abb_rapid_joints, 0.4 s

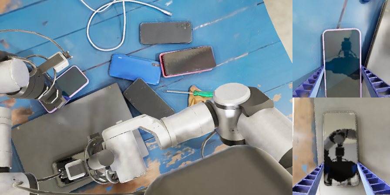R joints -52 -7 72 -94 -38 71 -88, 209 177 32, 3 46 -89, 100 -2 2, 75. L joints -53 35 -32 -52 67 77 146, 456 196 26, 1 -32 -95, -94 -33 11, 82. Camera 180 19 997, 15 -6 -99, -38 -93 0
T_ROB_R: MoveAbsJ [-52.2,-7.4,72.2,-94.3,-38.2,70.7,-88.1], vmax, fine, tool0;
T_ROB_R: g_MoveTo 75.4;
T_ROB_L: MoveAbsJ [-53.3,35.4,-32.2,-52.0,67.2,77.3,146.5], vmax, fine, tool0;
T_ROB_L: g_MoveTo 82.2;

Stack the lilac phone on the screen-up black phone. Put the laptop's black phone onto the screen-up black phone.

T_ROB_R: MoveAbsJ [-52.2,-7.4,72.2,-94.3,-38.3,70.7,-88.1], vmax, fine, tool0;
T_ROB_R: g_MoveTo 34.9;
T_ROB_L: MoveAbsJ [-53.4,35.9,-32.9,-52.3,67.8,76.9,146.4], vmax, fine, tool0;
T_ROB_L: g_MoveTo 41.0;
